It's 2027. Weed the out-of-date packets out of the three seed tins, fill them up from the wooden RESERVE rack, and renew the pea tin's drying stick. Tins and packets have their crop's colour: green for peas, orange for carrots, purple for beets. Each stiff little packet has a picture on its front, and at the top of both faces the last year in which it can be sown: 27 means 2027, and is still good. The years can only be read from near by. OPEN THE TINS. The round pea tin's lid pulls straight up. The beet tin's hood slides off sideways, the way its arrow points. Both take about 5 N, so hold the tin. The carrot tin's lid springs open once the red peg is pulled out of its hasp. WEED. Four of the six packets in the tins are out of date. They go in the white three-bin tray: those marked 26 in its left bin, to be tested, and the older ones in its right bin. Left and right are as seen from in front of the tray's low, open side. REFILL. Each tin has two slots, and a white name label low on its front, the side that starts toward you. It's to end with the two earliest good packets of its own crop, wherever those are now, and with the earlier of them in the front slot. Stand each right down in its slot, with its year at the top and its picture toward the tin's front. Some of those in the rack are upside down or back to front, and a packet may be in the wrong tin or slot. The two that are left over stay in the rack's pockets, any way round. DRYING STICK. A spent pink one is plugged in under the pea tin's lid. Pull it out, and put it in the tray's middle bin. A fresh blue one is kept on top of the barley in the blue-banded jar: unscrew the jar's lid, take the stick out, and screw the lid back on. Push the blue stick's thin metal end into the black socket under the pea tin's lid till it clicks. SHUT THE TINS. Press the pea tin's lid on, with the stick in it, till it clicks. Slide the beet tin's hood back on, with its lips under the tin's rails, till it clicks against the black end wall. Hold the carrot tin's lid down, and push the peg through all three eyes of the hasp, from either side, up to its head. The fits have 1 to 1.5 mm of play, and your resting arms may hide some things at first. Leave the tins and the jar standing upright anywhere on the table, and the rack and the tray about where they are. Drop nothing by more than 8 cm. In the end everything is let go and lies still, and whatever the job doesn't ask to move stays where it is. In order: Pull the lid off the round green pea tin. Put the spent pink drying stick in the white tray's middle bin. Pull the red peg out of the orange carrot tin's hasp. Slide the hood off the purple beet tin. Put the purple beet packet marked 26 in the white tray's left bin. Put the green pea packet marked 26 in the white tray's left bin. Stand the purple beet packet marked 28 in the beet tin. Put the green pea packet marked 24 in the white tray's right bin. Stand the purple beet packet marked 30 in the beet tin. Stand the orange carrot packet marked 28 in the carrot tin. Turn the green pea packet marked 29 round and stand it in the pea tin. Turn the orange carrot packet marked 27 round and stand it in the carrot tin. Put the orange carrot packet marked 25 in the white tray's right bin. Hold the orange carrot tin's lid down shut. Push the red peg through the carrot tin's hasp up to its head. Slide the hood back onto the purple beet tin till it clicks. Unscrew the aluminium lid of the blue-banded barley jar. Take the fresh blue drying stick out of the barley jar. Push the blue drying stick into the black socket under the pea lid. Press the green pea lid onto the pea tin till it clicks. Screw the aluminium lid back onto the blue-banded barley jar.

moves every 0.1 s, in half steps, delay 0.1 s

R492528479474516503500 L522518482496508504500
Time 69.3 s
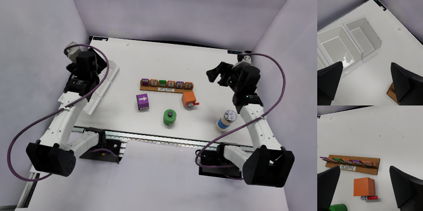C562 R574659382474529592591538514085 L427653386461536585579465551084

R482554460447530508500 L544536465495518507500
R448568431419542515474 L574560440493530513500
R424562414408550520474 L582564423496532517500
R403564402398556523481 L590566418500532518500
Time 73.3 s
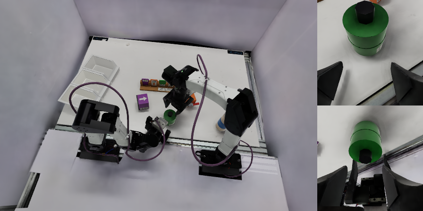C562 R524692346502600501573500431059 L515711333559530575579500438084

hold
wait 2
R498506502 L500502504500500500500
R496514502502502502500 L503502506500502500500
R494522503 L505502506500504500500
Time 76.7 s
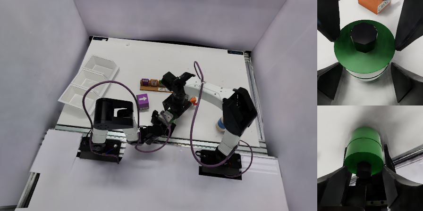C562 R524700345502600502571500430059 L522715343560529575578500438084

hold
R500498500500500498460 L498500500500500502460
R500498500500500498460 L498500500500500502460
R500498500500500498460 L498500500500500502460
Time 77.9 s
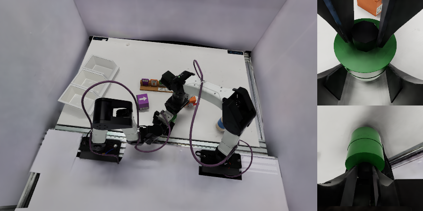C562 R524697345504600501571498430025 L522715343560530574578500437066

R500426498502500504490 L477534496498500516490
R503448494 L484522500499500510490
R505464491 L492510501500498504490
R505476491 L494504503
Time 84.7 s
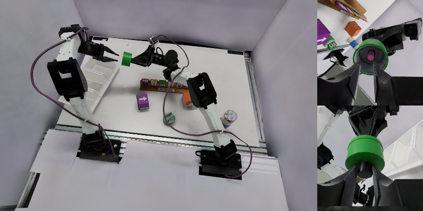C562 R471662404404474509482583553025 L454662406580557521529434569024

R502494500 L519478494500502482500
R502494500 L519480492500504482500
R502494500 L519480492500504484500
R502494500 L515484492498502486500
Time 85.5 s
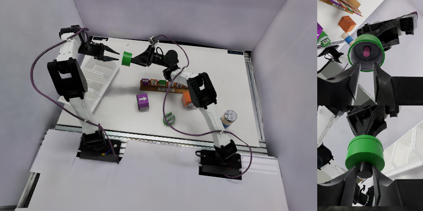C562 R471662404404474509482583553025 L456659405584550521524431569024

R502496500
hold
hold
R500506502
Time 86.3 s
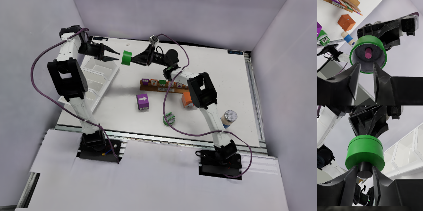C562 R471661404404474509482583553025 L456659405584550520524432569024

R500508500
R500506500
R500506500
R500506500
R500506500
R500506500 L519504506500496500500
R500506500 L539508510498494500500
R498504500 L551512503498496500500
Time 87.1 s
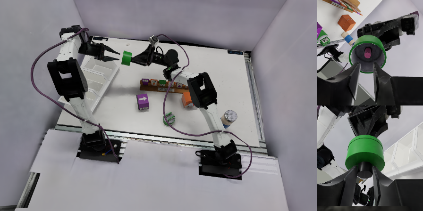C562 R471661404404474509482583553025 L458660405584550520524432569024

L550512497500500502500
L526510501
L507510507
L499508508498494500500
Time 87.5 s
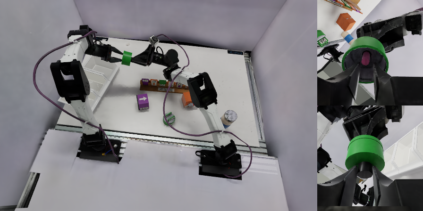C562 R471661404404474509482583553025 L465660404585550519525431567024

L498508504498494500500
L498508502496494500500
L498508502496496500500
L498504502
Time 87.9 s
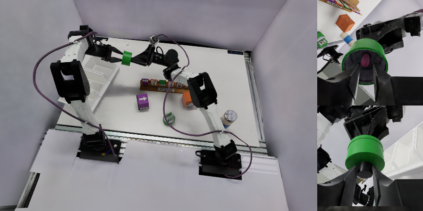C562 R471661404404474509483583552025 L465661405584550520525431568024

L498504502
L498504500
hold
hold
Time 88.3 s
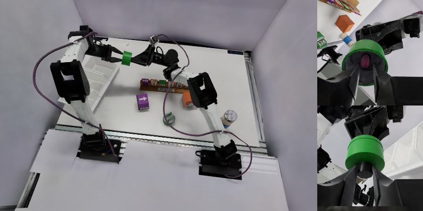C562 R471661404404474509483583552025 L465661405584550520524432569024

hold
hold
hold
L500500500500500500476
L500500500500500500476
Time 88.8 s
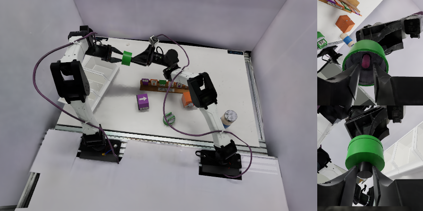C562 R471661404404474509483583552025 L465661405584550520524432569014

L500500500500500500486
L500500500500500500489
L477496494502504500489
L455490489504506502489
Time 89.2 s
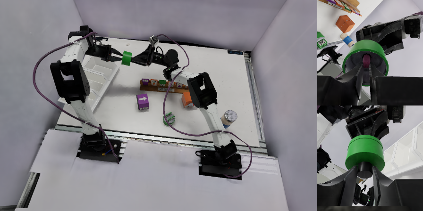C562 R471661404404474509483583552025 L465661405584550520524432569012

L439484491504506502490
R502504502 L423482498
R507510507 L425488510496500496490
R507510505 L435496515489498495490
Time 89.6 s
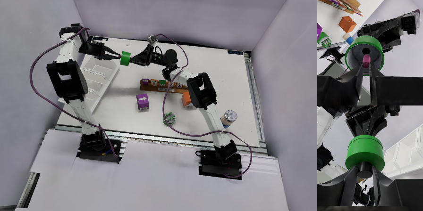C562 R470660403404473508481583553025 L454657405583552523526429566012

R502510504 L461502510489500493490
R500510500 L480504504491500493490
R498510498 L494506499493502495490
R498510498 L496504502495502494490
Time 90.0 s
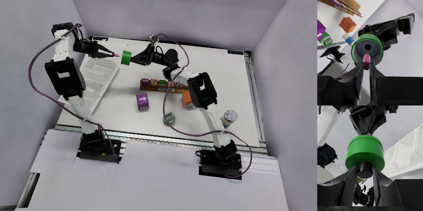C562 R471660404404473508482583553025 L450656406583552522525431568012

R498510498 L496506504495502494490
R498508498 L496506504497502494490
R500508498 L497506506
R498504498 L497504506
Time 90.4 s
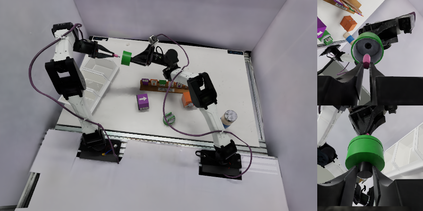C562 R471661404404474509482583553025 L450657405583552521525432569012

L496498504
L498494502
L500492502
L502494502
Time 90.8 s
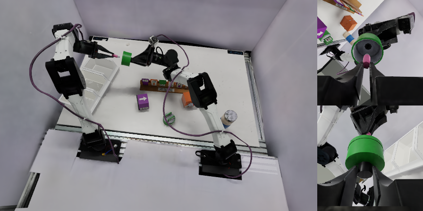C562 R471661404404474509482583552025 L449658406584550521524432569012

L502496502
hold
hold
hold
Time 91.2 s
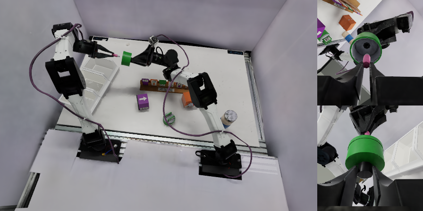C562 R471661404404474509482583552025 L449657406584550521524431569012

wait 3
R517518494482496482490 L468524503519512526490
R535538486462492462490 L434548507538522552490
R552548476446494448490 L389568518557536580490
R565520469446496444490 L354586522563544600490
R570484462452498449490 L336586532562550608490
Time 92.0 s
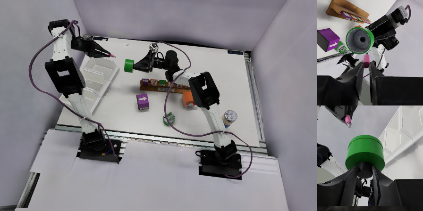C562 R476675403401498512502596529025 L439661410573563526547426548012

R566474455455498453490 L333586536556552611490
R565494449449500453490 L333582538548556611490
R564518445440502450490 L331578538540558612490
R569534446434510447490 L330572551538558611490
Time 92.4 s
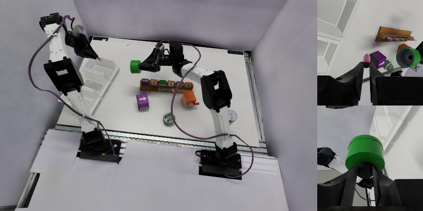C562 R484673399403522512523597509025 L419671415546583532584448513012

R573534448430516445490 L330566561536554609490
R585526453433530437490 L358564562530544593490
R598518455438540428490 L386566559525536578490
R610514454439550422490 L420568537512522555490
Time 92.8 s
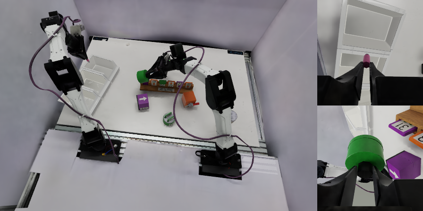C562 R494685395417555511550582471025 L402682421521591536598483486012

R615514451437558420490 L442552522508514541490
R617522449437570420490 L460522516509508529490
R617528445439582420490 L469502513511504523490
R608528440446582425490 L475484513510502519490
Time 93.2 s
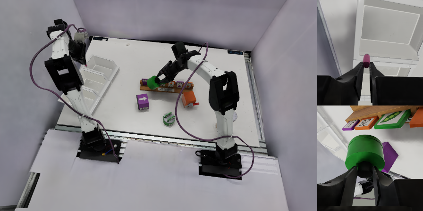C562 R508693390449585510563546437025 L398691423515593535598492479012

R598520435454578433490 L479480510510500517490
R582514439465570441490 L480480504508500517490
R568514440472560449490 L480480504506498517490
R558514445481552456490 L484480502505498513490
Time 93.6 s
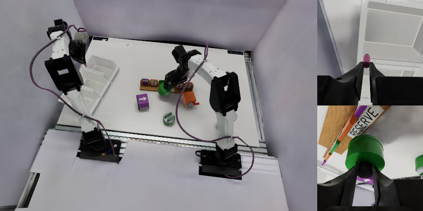C562 R519699386477597507550518415025 L397692424513592536598495479012

R555512452486548459490 L488478501505498510490
R547514449486538467490 L492484501505498506490
R537510448489528473490 L498494500
R525516453490518481490 L502504498
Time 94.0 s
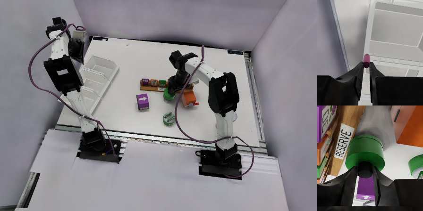C562 R525706381497600502534503406025 L395688424507592540598502479012

R518518464493512487490 L504510498
R513504474495508492490 L502510498
R513502474495508494490 L502506500
R513502474495506494490 L502506500
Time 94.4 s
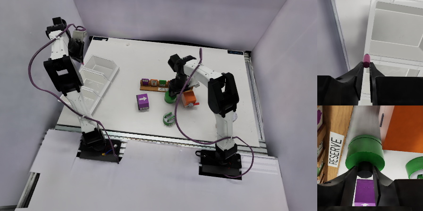C562 R526708379500600501531501405025 L395688424507592539598502480012

R513502474495506494490 L504506500
R513502474493504493490 L502506500
R513502474493504493490 L502504500
R512502477493502493490 L502504500
